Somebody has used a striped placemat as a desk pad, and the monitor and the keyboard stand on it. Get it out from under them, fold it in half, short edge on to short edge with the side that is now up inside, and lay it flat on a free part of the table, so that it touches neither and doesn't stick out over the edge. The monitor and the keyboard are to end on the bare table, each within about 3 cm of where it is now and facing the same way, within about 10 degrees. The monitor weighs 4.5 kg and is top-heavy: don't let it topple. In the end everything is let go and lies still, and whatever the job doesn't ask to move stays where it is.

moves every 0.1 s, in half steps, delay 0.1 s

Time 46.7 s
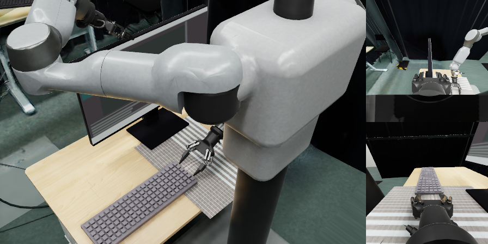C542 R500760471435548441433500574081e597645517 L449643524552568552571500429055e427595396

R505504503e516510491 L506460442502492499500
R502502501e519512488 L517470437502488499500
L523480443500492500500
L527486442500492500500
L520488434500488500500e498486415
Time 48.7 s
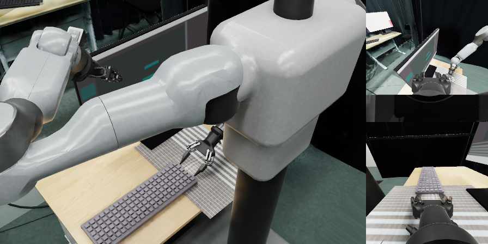C542 R500760471435548441433500574081e603648513 L443655467522570568595501468046e437593330

L499526463499492498500
Re512510490 L497526463499492498500
Re511510488 L492532450498488501500
L490544436496486499500
L499526463498492499500
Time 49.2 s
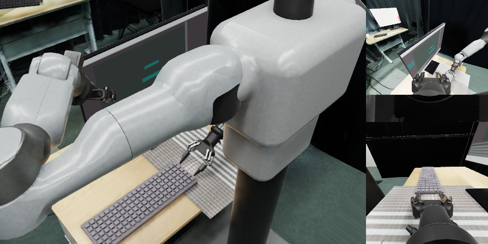C542 R500760471435548441433500574081e604649512 L441662456516571568597501477045e445593320

L496528464500492500500
L492534452500488500500
L490546436496484499500
L500526465498492501500
Re509508489 L502528466500492500495
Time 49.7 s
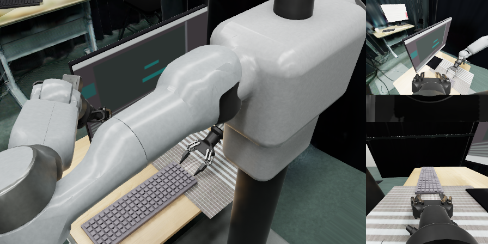C542 R500760471435548441433500574081e604649511 L438670445508572569599501487045e453591311

Re511510488 L497538455500488500495
L497552440495486497500
L502532466498492499500
L503534468498492499500
L505544459500488500500
